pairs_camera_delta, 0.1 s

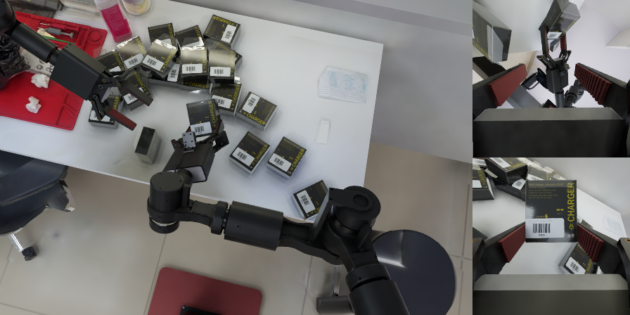R -76 -78 1086, 16 -54 82, 95 -14 -28, 73. L -220 -98 994, 81 55 21, 55 -57 -61, 83. Camera 1130, 0 -27 -96

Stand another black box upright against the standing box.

R: position x=-25 y=+5 z=-34 rotation rx=+9.7 ry=+7.8 rz=-21.9 grip=-5 | L: grip=+2
